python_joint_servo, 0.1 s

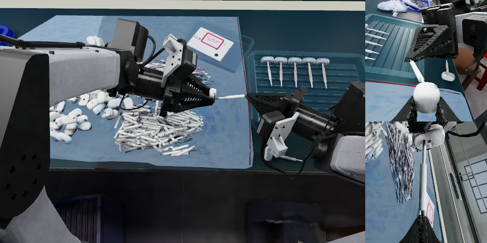R joints -22 99 28 36 -75 -98, 334 -142 92, 56 81 -16, 44 -13 89, 1. L joints -11 111 62 -21 76 56, 322 -49 109, -10 -97 -23, -97 5 22, 19. Camera 60 -10 557, 42 2 -91, 2 -100 -1
right.servo_j([-0.392, 1.731, 0.486, 0.634, -1.317, -1.716])
right.gripper.move(0.001)
left.servo_j([-0.186, 1.929, 1.085, -0.367, 1.319, 0.976])
left.gripper.move(0.019)

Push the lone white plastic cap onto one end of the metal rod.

right.servo_j([-0.391, 1.729, 0.487, 0.635, -1.319, -1.713])
right.gripper.move(0.000)
left.servo_j([-0.175, 1.929, 1.071, -0.389, 1.316, 1.010])
left.gripper.move(0.000)
